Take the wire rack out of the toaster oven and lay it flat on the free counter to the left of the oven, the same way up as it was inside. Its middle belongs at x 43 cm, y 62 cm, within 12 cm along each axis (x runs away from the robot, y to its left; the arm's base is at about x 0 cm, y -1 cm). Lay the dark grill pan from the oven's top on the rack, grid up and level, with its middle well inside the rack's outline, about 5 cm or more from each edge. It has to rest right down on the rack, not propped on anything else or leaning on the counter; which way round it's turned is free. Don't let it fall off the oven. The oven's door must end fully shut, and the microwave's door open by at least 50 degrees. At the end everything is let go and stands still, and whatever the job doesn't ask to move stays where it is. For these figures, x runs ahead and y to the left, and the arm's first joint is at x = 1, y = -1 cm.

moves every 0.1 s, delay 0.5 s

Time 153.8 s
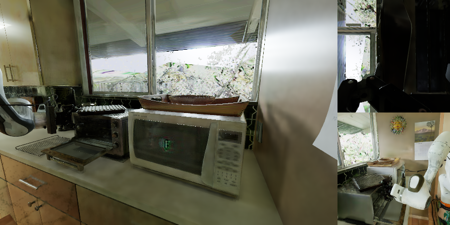C511 R369547459571505570497600497089e359470326

R502474498503500496500
R502480498502500496500
R501485498501500497500
R501489499501500497500
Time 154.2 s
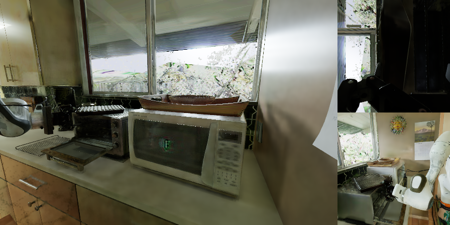C511 R367546457572505570496600497089e358470324

R501490499
R501490499
R501491499
R501493499
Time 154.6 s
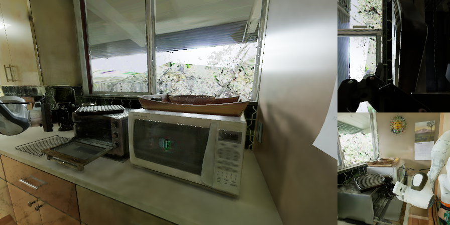C511 R368542456572502570498600499089e358470321

R500496500
hold
hold
hold
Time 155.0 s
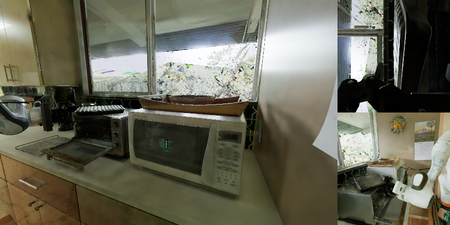C511 R368540456572501569499600500089e357470321

hold
R498501504
R496501507
R496501507
